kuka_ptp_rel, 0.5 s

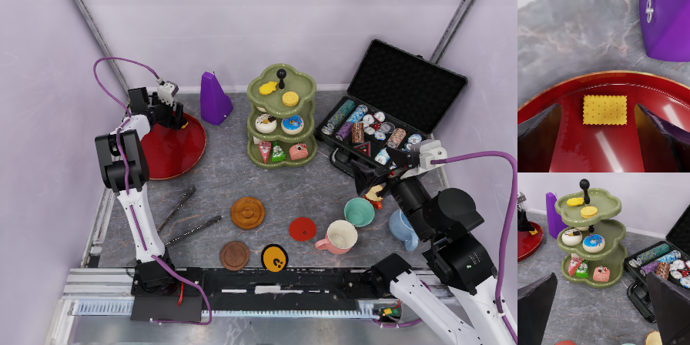R joints 30 26 52 -24 8 3, 200 -214 378, 93 37 4, 37 -93 -4, 87. L joints 12 134 99 -6 32 26, 590 355 47, 73 -39 -56, -47 -88 -1, 69. Camera -163 5 954, 49 4 -87, 2 -100 -3

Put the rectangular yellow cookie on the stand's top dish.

L: PTP_REL {A1 0.06, A2 0.14, A3 0.16, A4 -0.28, A5 0.30, A6 -0.17}
L: GRIP(32.1)
